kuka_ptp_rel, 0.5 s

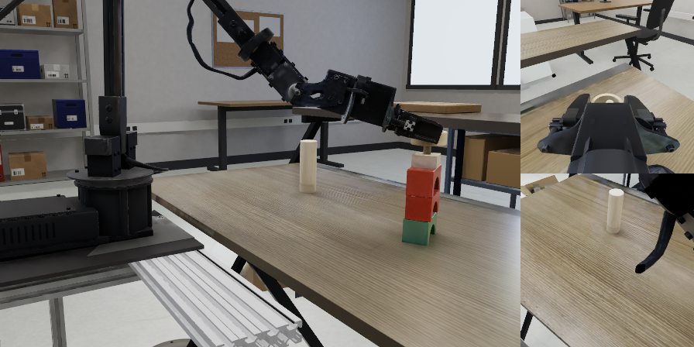R joints -35 2 45 0 -32 2, 315 -218 133, 78 -57 -27, -59 -81 -1, 39. Camera -142 -599 186, 50 84 -19, 86 -51 0

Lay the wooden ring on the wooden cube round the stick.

PTP_REL {A1 0.05, A2 0.44, A3 0.41, A4 0.11, A5 -1.02, A6 -0.13}
GRIP(28.1)
